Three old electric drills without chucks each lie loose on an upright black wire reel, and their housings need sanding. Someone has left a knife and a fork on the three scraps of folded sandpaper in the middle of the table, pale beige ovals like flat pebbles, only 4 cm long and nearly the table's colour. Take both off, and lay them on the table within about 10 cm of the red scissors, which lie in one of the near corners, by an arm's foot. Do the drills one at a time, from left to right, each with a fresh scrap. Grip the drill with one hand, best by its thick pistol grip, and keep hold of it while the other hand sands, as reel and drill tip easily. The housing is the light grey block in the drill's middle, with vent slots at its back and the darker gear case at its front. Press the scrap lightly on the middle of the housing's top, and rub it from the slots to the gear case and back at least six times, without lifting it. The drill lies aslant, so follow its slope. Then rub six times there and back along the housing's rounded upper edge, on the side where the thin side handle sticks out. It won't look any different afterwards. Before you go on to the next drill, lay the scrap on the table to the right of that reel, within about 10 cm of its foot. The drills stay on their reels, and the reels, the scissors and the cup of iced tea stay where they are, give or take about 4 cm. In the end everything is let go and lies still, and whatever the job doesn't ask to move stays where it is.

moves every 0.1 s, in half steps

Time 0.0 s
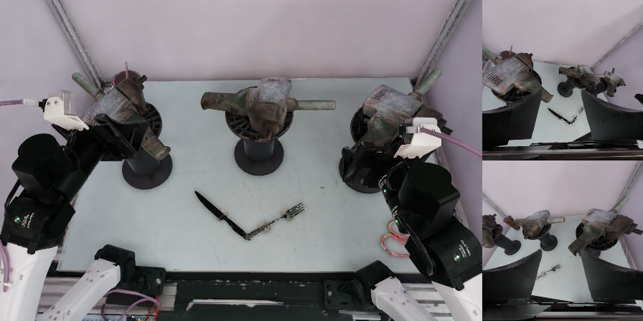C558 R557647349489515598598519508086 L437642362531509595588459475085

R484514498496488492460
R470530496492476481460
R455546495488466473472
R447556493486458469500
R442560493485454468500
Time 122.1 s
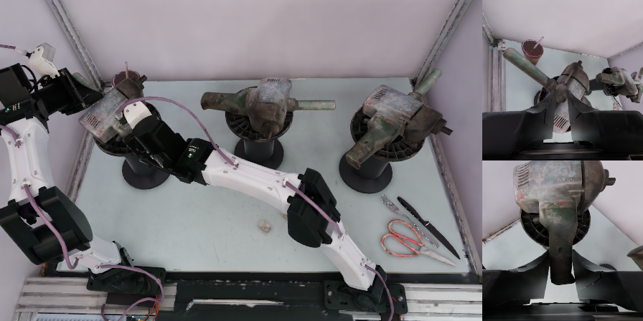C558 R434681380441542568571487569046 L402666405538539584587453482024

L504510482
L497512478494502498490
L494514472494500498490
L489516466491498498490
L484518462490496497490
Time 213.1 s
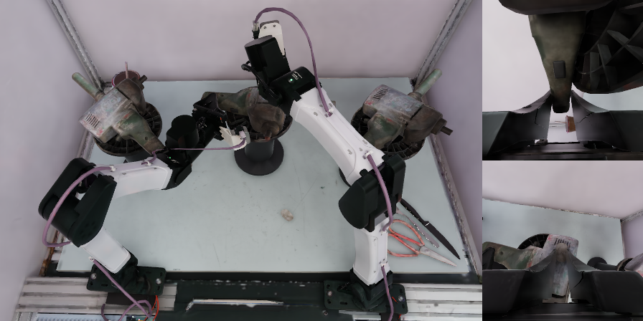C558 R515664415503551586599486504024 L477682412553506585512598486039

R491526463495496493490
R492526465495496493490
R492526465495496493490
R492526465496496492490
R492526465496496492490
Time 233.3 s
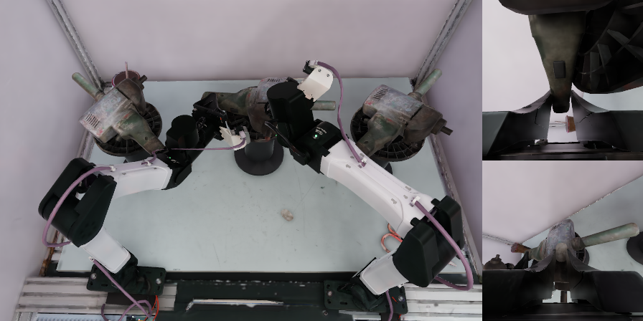C558 R520662396508530595585548478024 L477682412553506585511598486039

R491524508488494499490
R493526515488496499490
R491526521488496499490
R494528523488496499490
R494526521488496499490
R494526521488498499490
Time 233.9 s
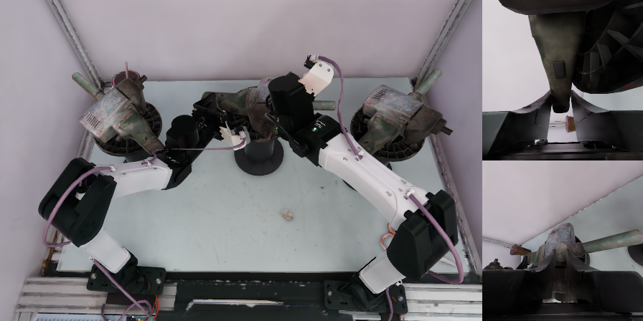C558 R521662401509531595585548476024 L477682412553506585511598486039

R494524521488498499490
R494524521488498499490
R496524518488498499490
R496524518488498499490
R495526519488498499490
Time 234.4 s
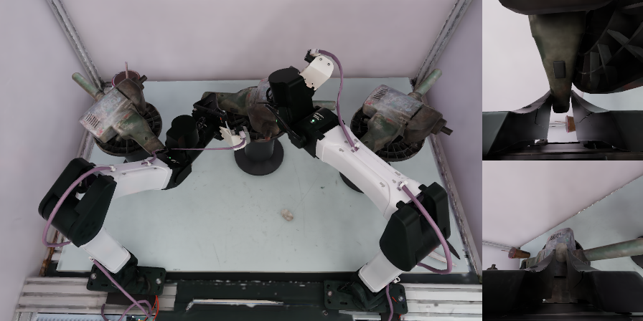C558 R522663406511532594584548474024 L477682412553506585511598486039

R495526519488498499490
R495526522488498499490
R497526520488498499490
R494526521488498499490
R495526519488498499490
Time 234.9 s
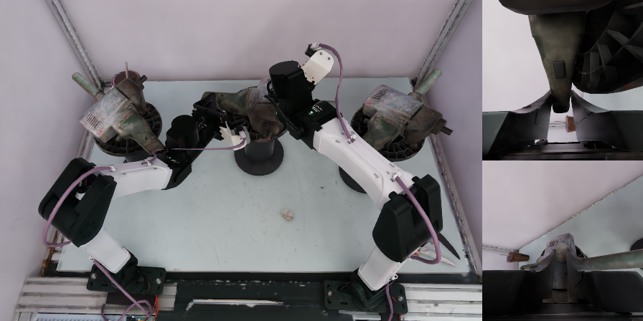C558 R523664410513533594583547472024 L477682412553506585512598486039

R495526519488498499490
R497528520488498499490
R497528520488498499490
R495528522488498499490
R494526518488496499490
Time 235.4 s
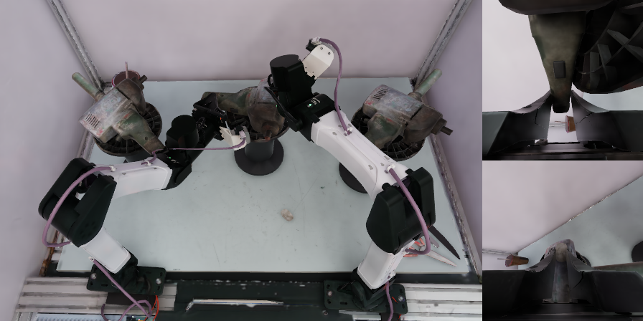C558 R525665415514534593583547470024 L477682412553506585512598486039

R490524503491496498490
R487522487491494498490
R486522476491492498490
R484520469491492498490
R481520462491492498490
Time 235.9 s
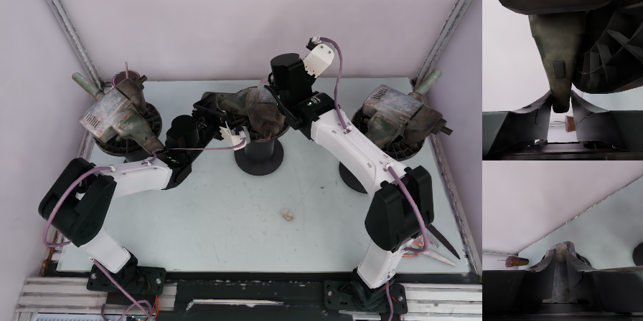C558 R525665416514534593583548470024 L477682412553506585512598486039

R479520455491490498490
R477518451491490498490
R476518450491490498490
R473518451491488498490
R474518452491488498490
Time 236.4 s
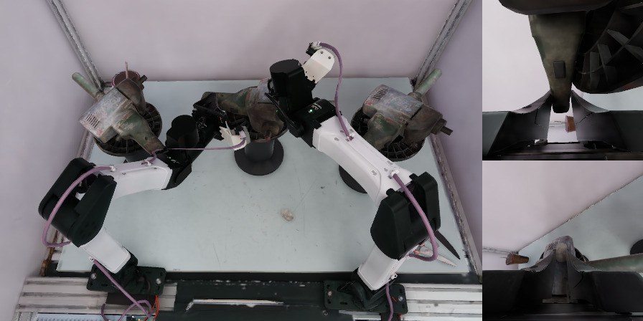C558 R524664411514533593583547471024 L477682412553506585512598486039

R473518451491488498490
R473518453491488498490
R475518455491488498490
R476520453491488498490
R474518452491488498490
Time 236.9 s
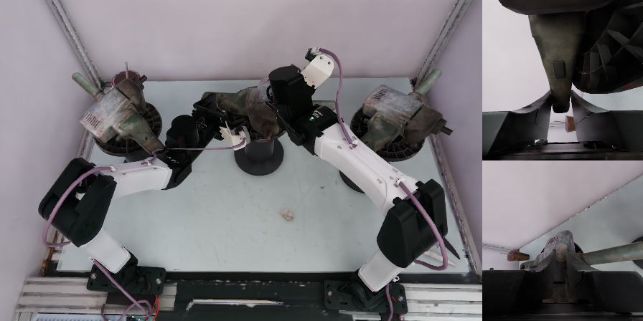C558 R523664407513532594584547473024 L477682412553506585512598486039

R474518452491488498490
R474518452491488498490
R476518453491488498490
R477518451491488498490
R477518451491488498490
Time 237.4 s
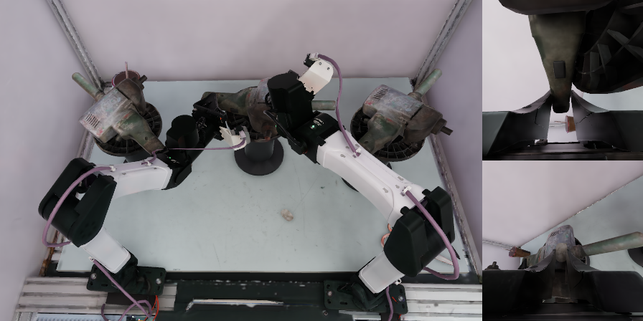C558 R522663402511530595584548475024 L477682412553506585512598486039

R479518453491488498490
R479518453491488498490
R480518454491488498490
R481518457493488499490
R484522472491490498490
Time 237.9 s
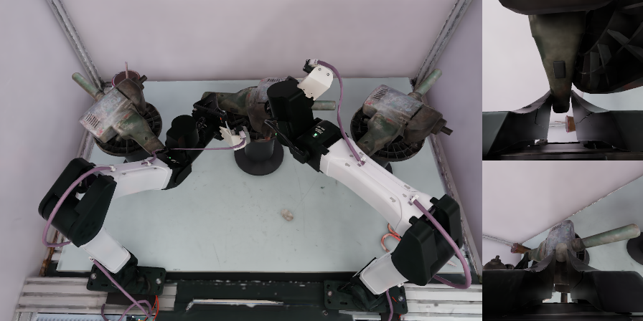C558 R520662397508530595585548478024 L477682412553506585512598486039

R487522487490492500490
R490524500490494500490
R491524508488496499490
R493524515488496499490
R492526519488496499490
R495528522488498499490
